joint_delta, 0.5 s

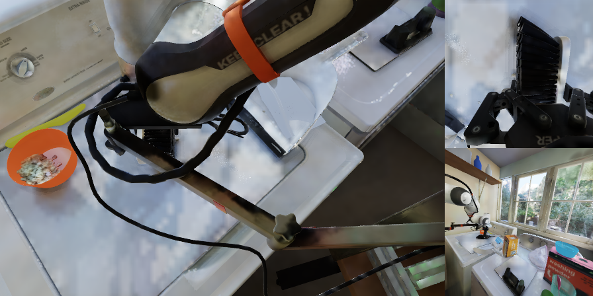R joints 48 41 9 -92 -2 139 68, 608 -388 26, 14 2 -99, 97 -20 13, 71. Camera 566 -62 533, -13 -44 -89, -96 28 0

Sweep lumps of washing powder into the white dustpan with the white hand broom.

R490478504458503518475460
